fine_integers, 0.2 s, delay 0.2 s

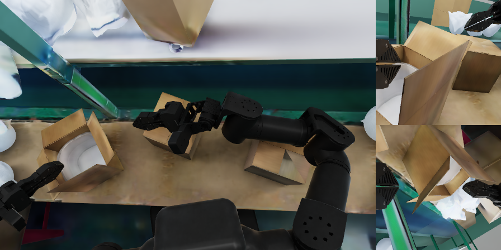R 398 145 268, 17 87 -46, 60 28 75, 1. L 306 432 236, 58 -64 -50, -53 17 -83, 3. Camera 150 -30 1043, 26 2 -96, -16 -99 -6
39793,14454,26769,-9336,-23592,-15082,126,30599,43208,23647,-12340,22211,-14237,279

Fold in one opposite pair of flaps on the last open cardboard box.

37532,20296,24081,-10133,-23553,-13020,204,30599,43206,23645,-12331,22206,-14240,288
